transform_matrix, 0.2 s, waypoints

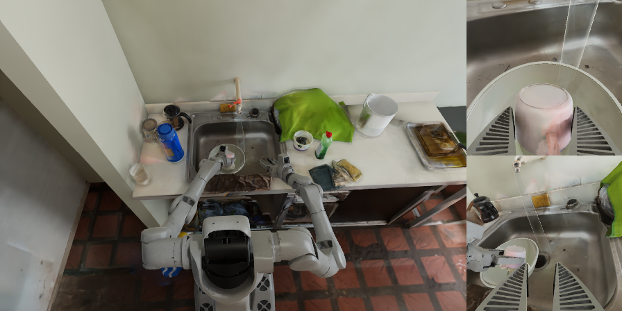R 583 -223 103, 77 39 -51, 31 -92 -24, 43. L 715 -4 -46, 62 -18 -76, -28 -96 -1, 96. Camera -199 -24 1342, 56 -1 -83, -5 -100 -2
right matrix: 0.566 0.306 0.765 0.583 -0.029 -0.920 0.390 -0.223 0.824 -0.243 -0.512 0.103; gripper: 0.043
left matrix: 0.727 -0.285 0.625 0.715 -0.220 -0.959 -0.181 -0.004 0.650 -0.006 -0.760 -0.046; gripper: 0.096

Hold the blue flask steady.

right matrix: 0.568 0.304 0.765 0.582 -0.030 -0.921 0.388 -0.227 0.823 -0.243 -0.514 0.102; gripper: 0.045
left matrix: 0.725 -0.286 0.627 0.717 -0.217 -0.958 -0.186 -0.005 0.654 -0.001 -0.757 -0.050; gripper: 0.086
